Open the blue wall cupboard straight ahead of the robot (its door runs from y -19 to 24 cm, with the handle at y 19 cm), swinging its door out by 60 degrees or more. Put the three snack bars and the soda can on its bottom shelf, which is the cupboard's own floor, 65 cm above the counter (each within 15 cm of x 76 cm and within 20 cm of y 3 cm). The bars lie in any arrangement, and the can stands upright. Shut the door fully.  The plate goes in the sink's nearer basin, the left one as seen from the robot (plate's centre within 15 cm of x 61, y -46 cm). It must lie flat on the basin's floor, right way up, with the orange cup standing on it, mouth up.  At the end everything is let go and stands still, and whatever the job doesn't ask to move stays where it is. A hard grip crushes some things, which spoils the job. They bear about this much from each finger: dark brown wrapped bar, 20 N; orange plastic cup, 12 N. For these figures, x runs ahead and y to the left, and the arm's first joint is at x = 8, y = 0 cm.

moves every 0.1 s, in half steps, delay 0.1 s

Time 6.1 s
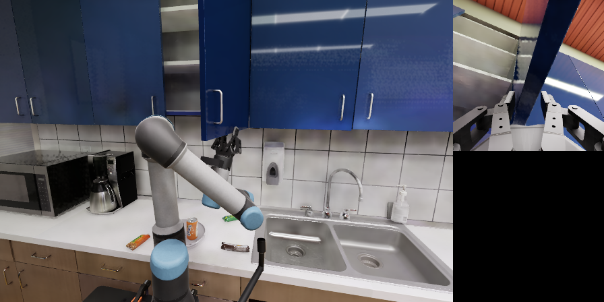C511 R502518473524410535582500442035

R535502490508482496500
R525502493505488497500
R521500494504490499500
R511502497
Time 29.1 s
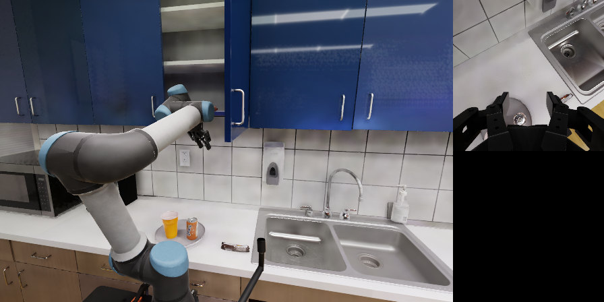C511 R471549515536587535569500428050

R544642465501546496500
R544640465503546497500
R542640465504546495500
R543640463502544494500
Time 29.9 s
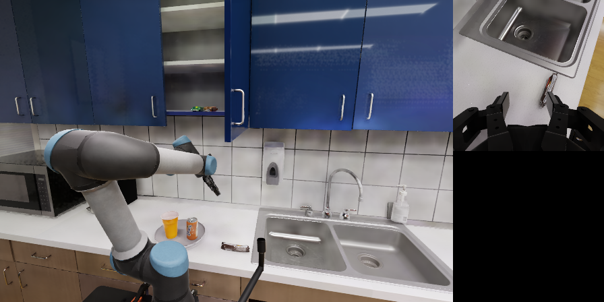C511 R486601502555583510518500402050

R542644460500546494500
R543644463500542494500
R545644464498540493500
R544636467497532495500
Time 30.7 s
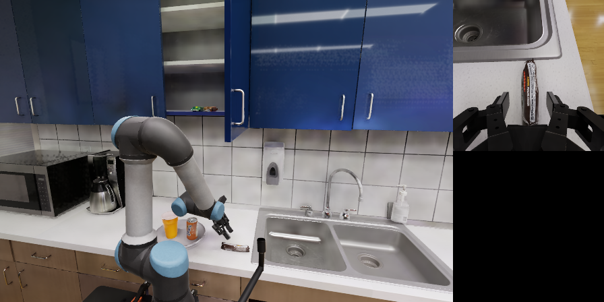C511 R501648491560579486477501403050

R506516495
hold
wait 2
R510510495
R522520490500498500500
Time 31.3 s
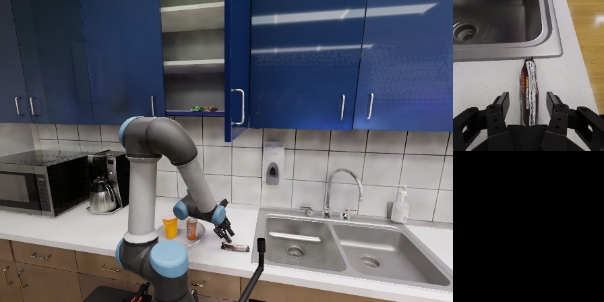C511 R502651491559579485476500403050

R531538489
R530550490
R523546493
R518536495
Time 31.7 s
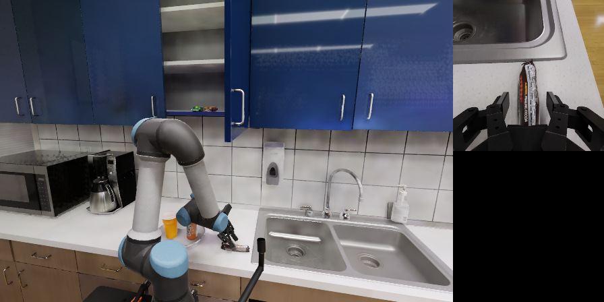C511 R507657489560579485477500403050

R509518499
R504510499
hold
hold
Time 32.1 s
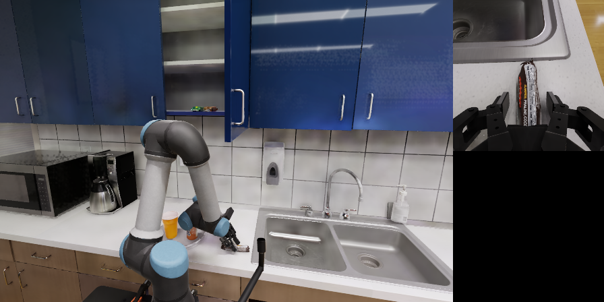C511 R509660488560579485477500403050

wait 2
R497500501500500500476
R497500501500500500476
R497500501500500500477
R500498500500500500492
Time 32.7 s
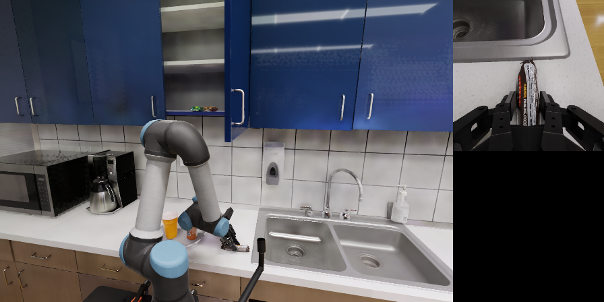C511 R509661488560579485477499403030

R500498500
R500496500
R499480502
R499464502
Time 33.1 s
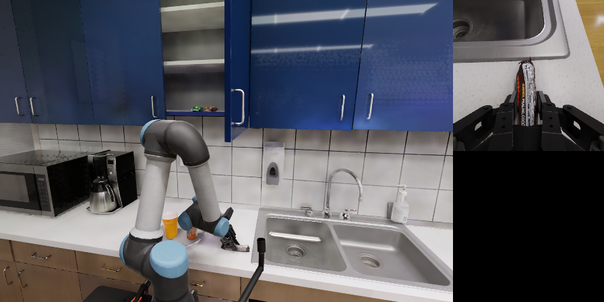C511 R509660488559579485477499403026

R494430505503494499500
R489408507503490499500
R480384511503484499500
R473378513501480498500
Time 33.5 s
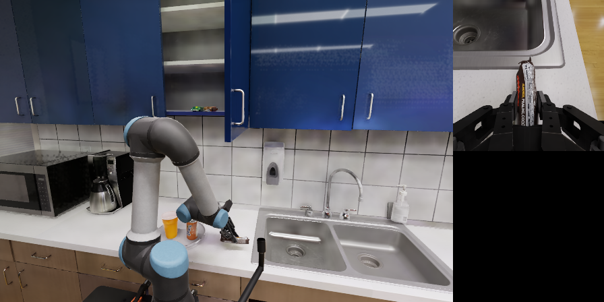C511 R507648489560579488480500402026

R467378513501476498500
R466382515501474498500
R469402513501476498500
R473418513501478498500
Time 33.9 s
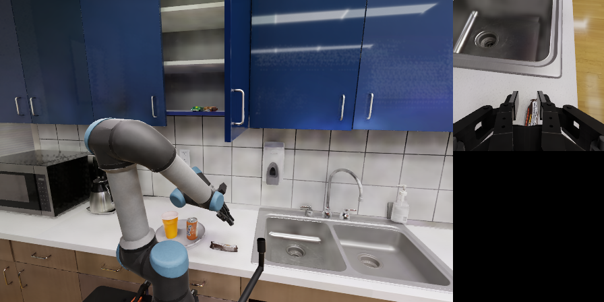C511 R502627491562578497495500400026

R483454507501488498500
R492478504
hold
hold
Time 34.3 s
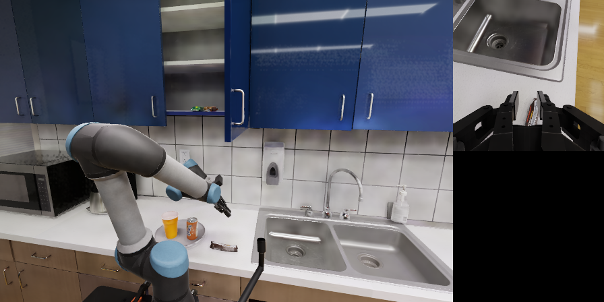C511 R499619492563578501502500400026

hold
R493512502500504500524
R485526502500510500524
R470556501501518503523
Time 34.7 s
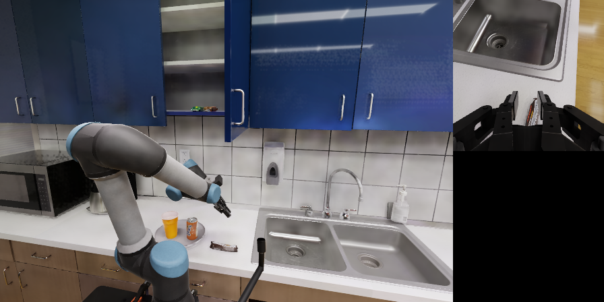C511 R498620492563578500501500400033

R461574498501524504511
R442590499499530504500
R431592500497536501500
R457594497499528497500
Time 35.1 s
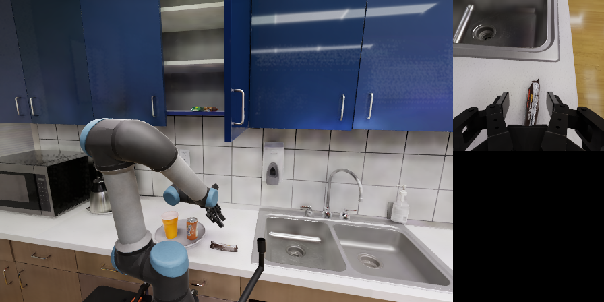C511 R490634492560579491485500401050

R491592495501518498500
R515572492
R514552494
R510526495
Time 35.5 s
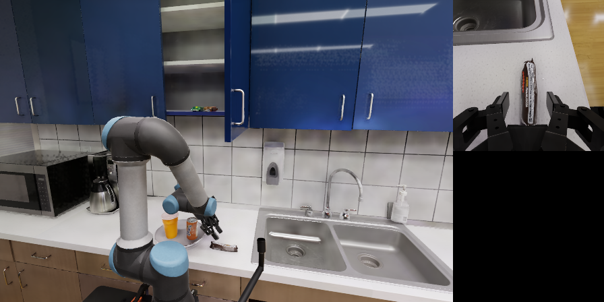C511 R488648492560579485475500403050

R503512497
hold
hold
hold
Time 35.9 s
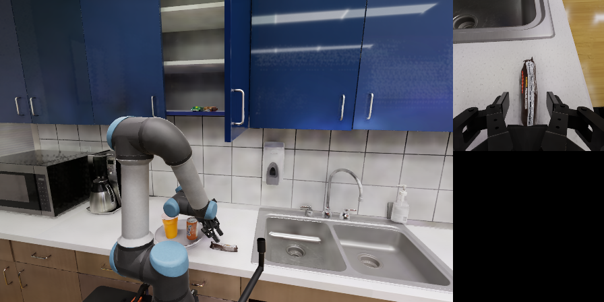C511 R488651492560579484474500403050

hold
R511512497500504500500
R523522494500508500500
R530540492500506500500
R530548490
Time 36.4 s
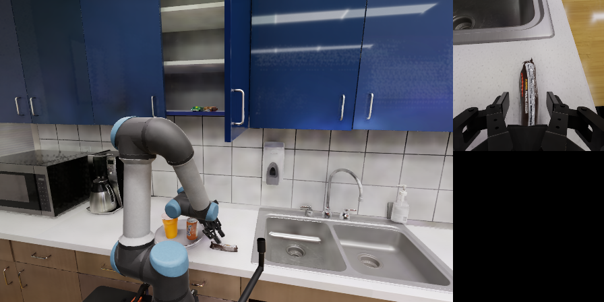C511 R491653491559579483472500404050

R524544491
R517534493
R508518496
R503510499
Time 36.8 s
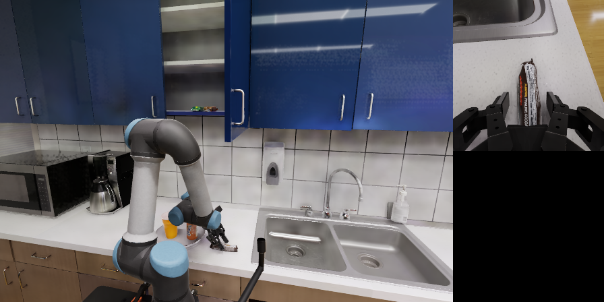C511 R495660490559579483472501404050

hold
hold
hold
R501502498499500502476
R501500498500500500476
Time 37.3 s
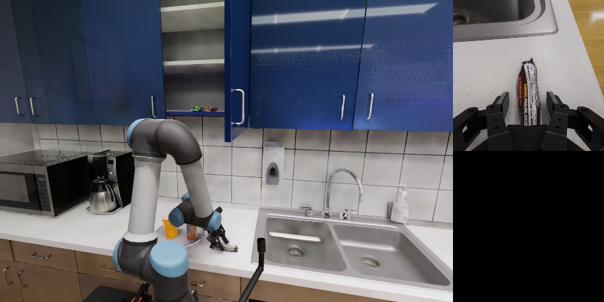C511 R495660490559579483472500404049

R500500500500500500477
R500498500500500500492
R500498500
R500496500
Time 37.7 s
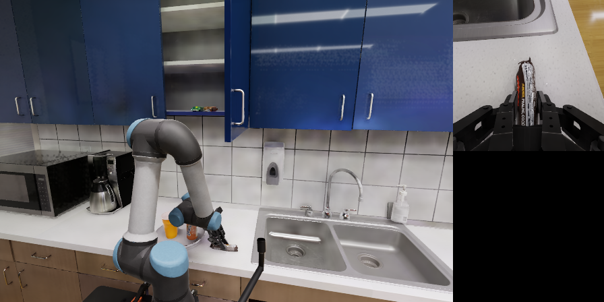C511 R495661490559579483472500404026

hold
hold
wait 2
R499482502
R499466502
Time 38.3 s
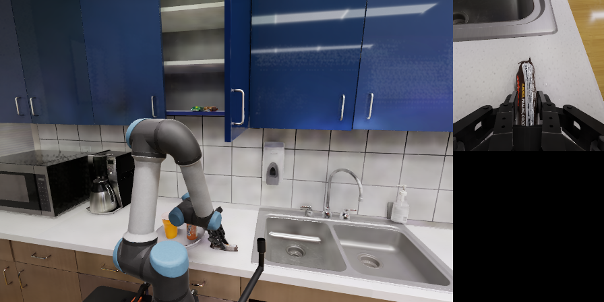C511 R495660489559579482472500404026

R495432503501496498500
R492412504501490498500
R485388508501484498500
R480380511500478500500
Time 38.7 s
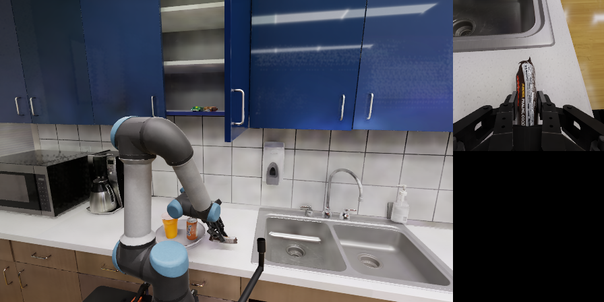C511 R494648490560579485475500403026

R473378513500474500500
R471384514500472500500
R473404513500476500500
R477420512500478500500
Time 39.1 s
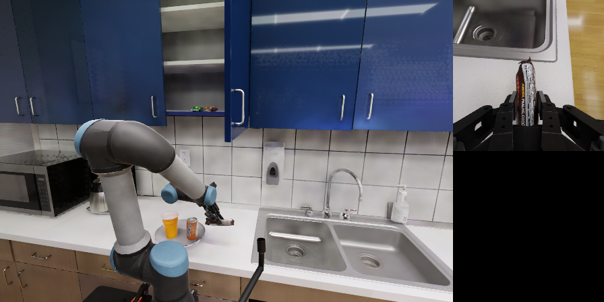C511 R489627492561579494490500400026

R487456507500486500500
R494480505500494500500
hold
hold
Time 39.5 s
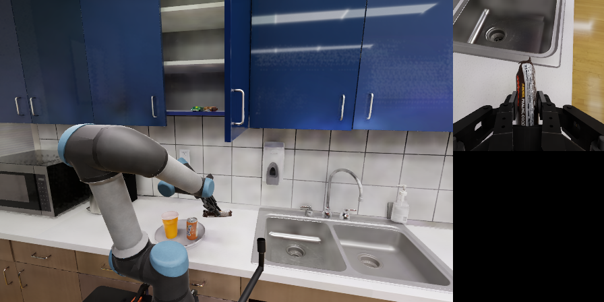C511 R487619493562579498498500400026

hold
hold
R491472503500490500500
R481440509500480500500
R467398513501468498500
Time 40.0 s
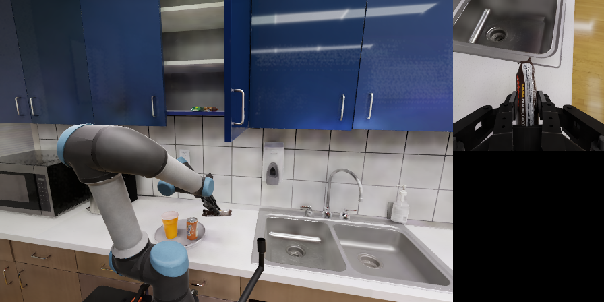C511 R486616493562579500501500400026

R459378517501462498500
R455362517501458498500
R455360516501458498500
R456358514503458497500
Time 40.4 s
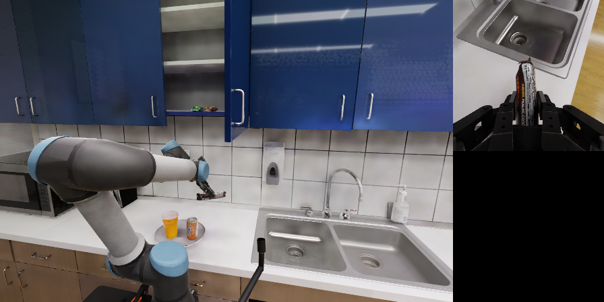C511 R479595496561578515525499403026

R455358511503458497500
R455358511503460497500
R455358509501460496500
R456358507503462497500
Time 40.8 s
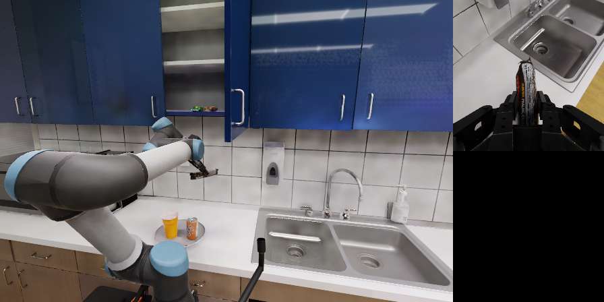C511 R471569498556577531549500413026

R454356507504462495500
R453358511503460497500
R453360517503458497500
R452362525503456499500
